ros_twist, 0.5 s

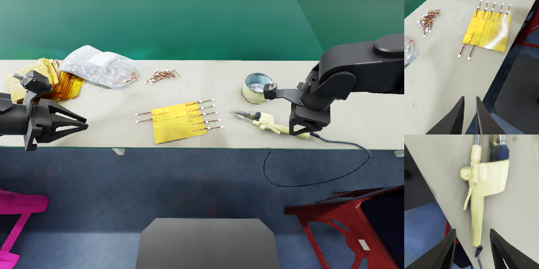R 468 -207 46, -2 1 -100, 95 -32 -2, 43. L 440 300 88, 38 -61 -70, -86 -51 -3, 15. Base. Camera 217 26 426, 50 0 -86, 1 -100 0

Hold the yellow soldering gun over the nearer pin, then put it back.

right_twist: {linear: {x: 0.008, y: 0.000, z: -0.001}, angular: {x: -0.01, y: -0.02, z: 0.00}}
right_gripper: {position: 0.044}
left_twist: {linear: {x: -0.005, y: 0.003, z: -0.008}, angular: {x: 0.00, y: 0.02, z: 0.00}}
left_gripper: {position: 0.014}
cmd_vel: {linear: {x: 0.000, y: 0.000}, angular: {z: 0.000}}
